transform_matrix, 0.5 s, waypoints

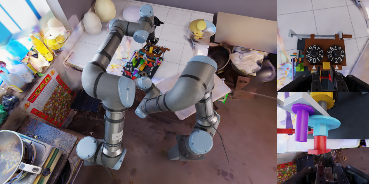R 493 66 34, 46 32 -83, -39 -76 -51, 17. L 693 -89 263, 19 -14 -97, -53 -85 2, 27. Camera -122 18 1068, 47 0 -89, -4 -100 -2
right matrix: 0.795 -0.393 0.461 0.493 -0.562 -0.764 0.317 0.066 0.228 -0.511 -0.829 0.034; gripper: 0.017
left matrix: 0.828 -0.527 0.191 0.693 -0.509 -0.850 -0.136 -0.089 0.234 0.015 -0.972 0.263; gripper: 0.027

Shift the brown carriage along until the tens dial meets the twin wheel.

right matrix: 0.796 -0.392 0.461 0.493 -0.561 -0.764 0.318 0.066 0.227 -0.512 -0.828 0.035; gripper: 0.000
left matrix: 0.831 -0.526 0.180 0.687 -0.511 -0.851 -0.124 -0.092 0.218 0.011 -0.976 0.264
